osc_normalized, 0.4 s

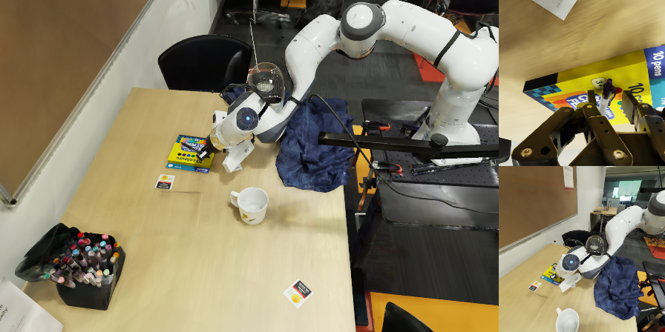R 792 19 29, 50 -34 -80, 52 85 -3, 35. Camera 552 933 975, 5 -67 -74, -100 -8 0

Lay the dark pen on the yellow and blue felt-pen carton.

[-0.018, 0.005, 0.138, 0.035, 0.017, -0.036, 0.20]
